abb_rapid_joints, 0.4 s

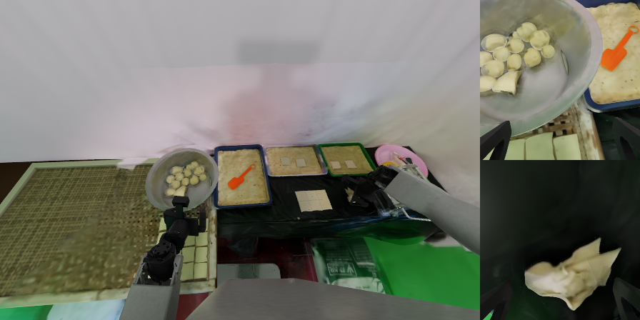R joints -14 -68 42 85 -2 -38 55, 454 -524 24, 0 1 -100, 84 -54 -1, 89. L joints -42 7 2 -140 5 46 2, 340 226 188, 78 -7 -62, -9 -100 0, 89. Torso joints -123. Base. Head 0 56. Camera 160 59 785, 56 -2 -83, -1 -100 2
T_ROB_R: MoveAbsJ [-14.4,-68.3,42.5,85.1,-2.1,-37.6,55.1], vmax, fine, tool0;
T_ROB_R: g_MoveTo 89.1;
T_ROB_L: MoveAbsJ [-42.4,6.6,2.4,-140.2,5.1,45.7,2.4], vmax, fine, tool0;
T_ROB_L: g_MoveTo 89.4;
Set_torso [-122.9];
Set_base [0.0,0.0,0.0];
Set_head [0.0,55.5];

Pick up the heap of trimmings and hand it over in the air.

T_ROB_R: MoveAbsJ [-14.4,-67.3,42.7,83.8,-1.7,-37.0,54.7], vmax, fine, tool0;
T_ROB_R: g_MoveTo 90.0;
Set_head [0.0,55.6];
